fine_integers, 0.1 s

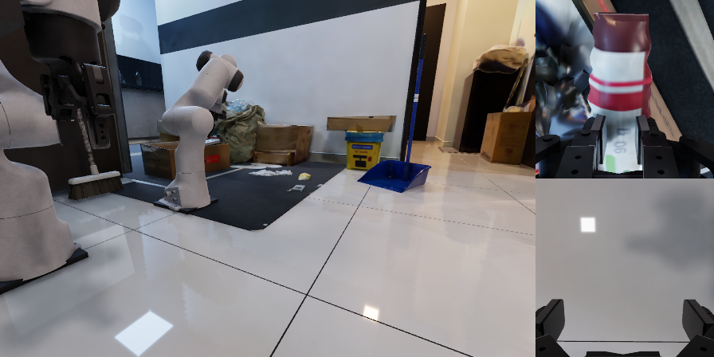R 330 -242 315, 0 0 -100, -100 0 0, 85. L -395 777 251, -16 -23 -96, 84 -54 -1, 19. Camera 740 -413 347, -48 84 -24, 87 50 0
33041,-24207,31528,-22206,22151,-26,8495,-39542,77704,25142,26260,14353,-3864,1910

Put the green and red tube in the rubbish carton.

33040,-24205,31525,-22208,22151,-25,8492,-43841,77363,25149,26294,14316,-3474,29
